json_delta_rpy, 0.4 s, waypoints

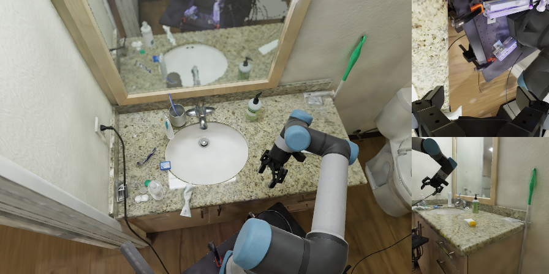R 239 305 198, -63 -20 -75, -34 -80 49, 85. Camera -154 208 1213, 29 35 -89, 77 -64 0

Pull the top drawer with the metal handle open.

{"arm": {"position": {"x": 118.2, "y": -112.9, "z": -70.1}, "rotation": {"roll": -31.7, "pitch": 11.4, "yaw": -47.0}}}
